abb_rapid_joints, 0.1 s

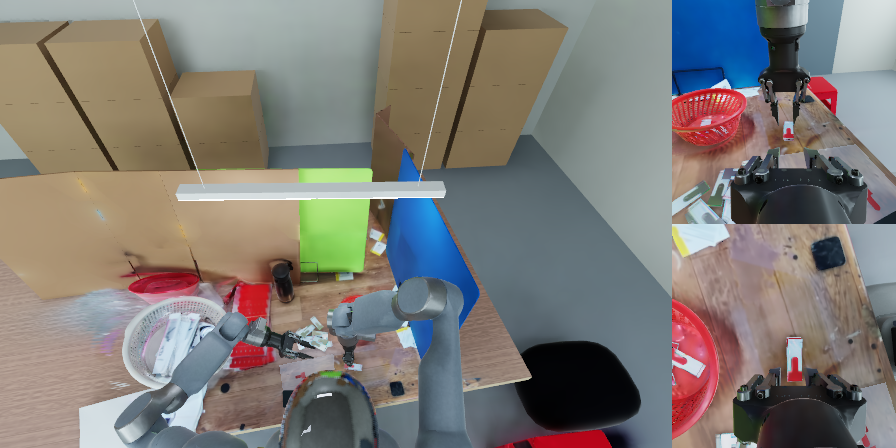R joints 50 88 -116 92 -86 39 17, 406 -47 40, -4 -7 -100, -99 11 4, 31. L joints 29 -39 18 -83 -31 -4 69, 410 93 90, -8 -88 -47, -100 9 0, 33. Camera -73 -11 1296, 68 3 -73, 4 -100 0
T_ROB_R: MoveAbsJ [49.8,87.8,-116.1,92.4,-86.2,39.3,17.1], vmax, fine, tool0;
T_ROB_R: g_MoveTo 30.6;
T_ROB_L: MoveAbsJ [28.9,-38.5,17.8,-82.6,-31.0,-3.5,69.0], vmax, fine, tool0;
T_ROB_L: g_MoveTo 32.5;

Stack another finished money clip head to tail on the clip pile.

T_ROB_R: MoveAbsJ [54.2,88.0,-116.5,89.3,-91.9,38.2,28.2], vmax, fine, tool0;
T_ROB_R: g_MoveTo 31.0;
T_ROB_L: g_MoveTo 33.8;
